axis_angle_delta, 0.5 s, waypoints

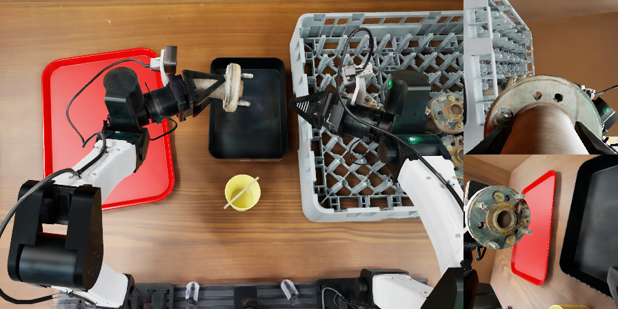R 348 -120 223, 45 81 -39, 20 -51 -84, 95. L 400 48 225, 37 -93 -8, -8 -12 99, 46. Camera 42 30 909, 30 -1 -95, -3 -100 0

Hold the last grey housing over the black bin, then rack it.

right position: -1.7 3.8 -0.9; rotation: 0.88 0.44 0.19 22.3; gripper: 9.5
left position: -1.7 -2.5 -1.5; rotation: -0.56 0.64 -0.52 10.8; gripper: 0.0
